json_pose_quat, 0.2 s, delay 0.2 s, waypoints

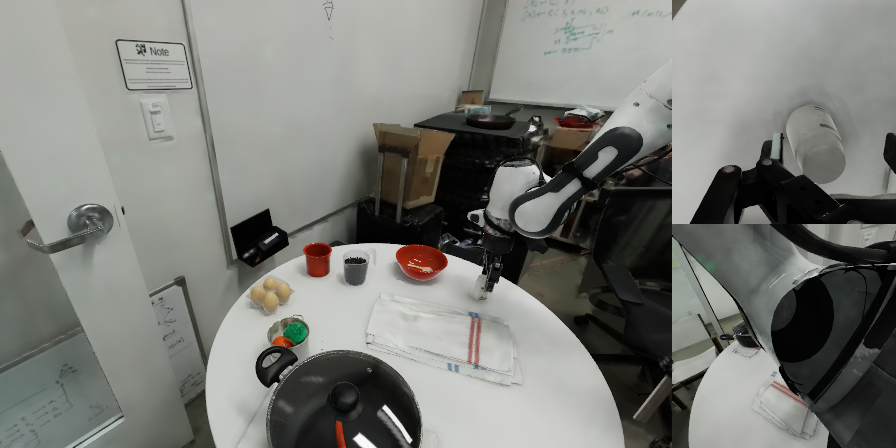R 542 -322 59, -2 3 -100, -32 95 3, 75. Camera 446 528 617, 53 -72 -45, -80 -60 1
{"arm": {"position": [0.542, -0.322, 0.059], "rotation": [0.009, 0.163, -0.986, -0.015], "gripper": 0.075}}

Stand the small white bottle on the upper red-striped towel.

{"arm": {"position": [0.550, -0.329, 0.034], "rotation": [0.000, 0.160, -0.987, -0.002]}}
